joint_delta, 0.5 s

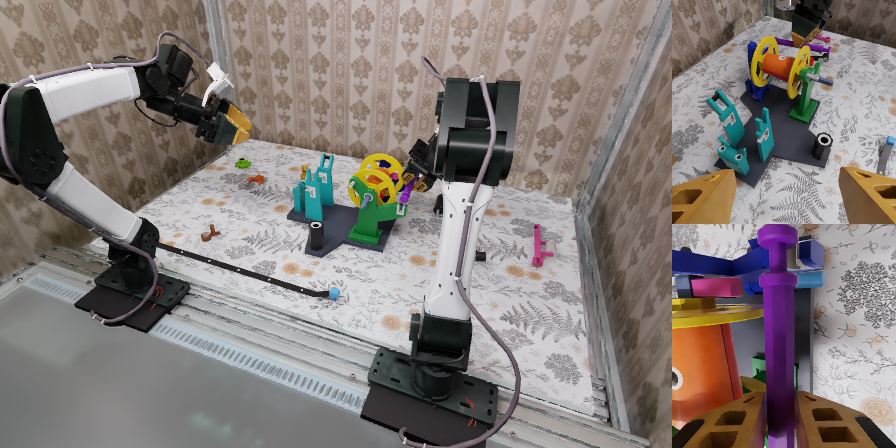R joints 10 107 90 -56 -26 16, 399 -162 149, 19 48 -86, 1 -88 -48, 14. L joints 2 61 58 -45 55 41, 260 180 276, 42 -80 -43, -88 -48 3, 57. Camera -405 -304 598, 76 31 -58, 38 -92 0

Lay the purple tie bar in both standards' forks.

R500497484538494502486 L500500500500500500499
